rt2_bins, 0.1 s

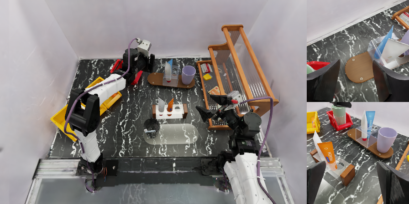R 245 -214 227, 80 60 5, 60 -80 -1, 90. L 519 42 205, 82 -51 -27, -52 -85 3, 55. Camera -123 11 849, 51 2 -86, 0 -100 -2

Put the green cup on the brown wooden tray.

0 128 128 128 128 128 128 1 132 135 127 133 131 134 154
